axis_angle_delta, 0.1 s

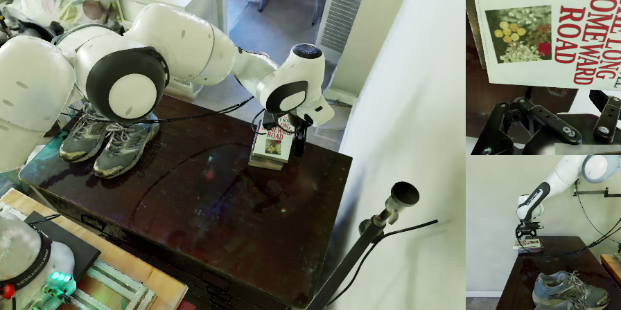R 654 -388 15, 2 -13 -99, 96 29 -2, 89. Camera 26 -483 806, 51 27 -82, 47 -88 0

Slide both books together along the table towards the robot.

position: 0.4 1.5 -0.5; rotation: 1.00 -0.04 0.03 2.9
